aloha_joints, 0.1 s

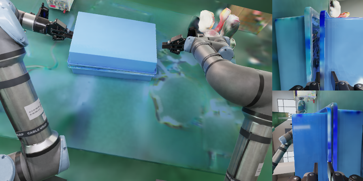R joints -90 -141 -72 -84 166 -28, 721 -183 117, -11 97 -22, 2 -22 -98, 19. L joints -58 -133 -80 -114 30 60, 669 291 107, 10 -96 -27, 3 -27 96, 23. Camera 0 -14 884, 48 -7 -87, 14 -98 15
[-1.013, -2.314, -1.399, -1.990, 0.526, 1.045, 0.26, -1.578, -2.460, -1.251, -1.473, 2.891, -0.482, 0.22]

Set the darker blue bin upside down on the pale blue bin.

[-1.032, -2.224, -1.472, -1.708, 0.627, 0.788, 0.30, -1.608, -2.434, -1.185, -1.659, 2.877, -0.588, 0.60]
